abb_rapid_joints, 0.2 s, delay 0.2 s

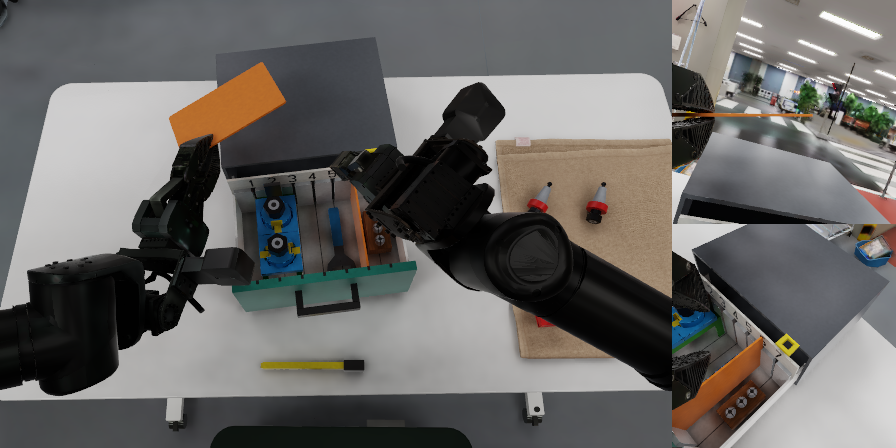R joints -50 -35 57 -116 -132 -13 -80, 503 -24 210, 46 27 -85, -50 -71 -50, 37. L joints -81 58 -116 -120 26 35 52, 569 182 215, 97 -21 -9, -15 -31 -94, 3. Camera 174 -3 850, 39 1 -92, 0 -100 -1
T_ROB_R: MoveAbsJ [-50.0,-34.7,57.1,-116.1,-131.9,-12.8,-79.7], vmax, fine, tool0;
T_ROB_R: g_MoveTo 37.3;
T_ROB_L: MoveAbsJ [-80.6,58.3,-116.1,-119.6,26.0,35.0,52.3], vmax, fine, tool0;
T_ROB_L: g_MoveTo 3.0;

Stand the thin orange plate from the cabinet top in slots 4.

T_ROB_R: MoveAbsJ [-44.9,-40.0,55.0,-125.1,-135.3,-25.2,-82.4], vmax, fine, tool0;
T_ROB_R: g_MoveTo 36.0;
T_ROB_L: MoveAbsJ [-79.9,57.6,-106.7,-128.2,44.6,42.1,58.7], vmax, fine, tool0;
T_ROB_L: g_MoveTo 0.0;
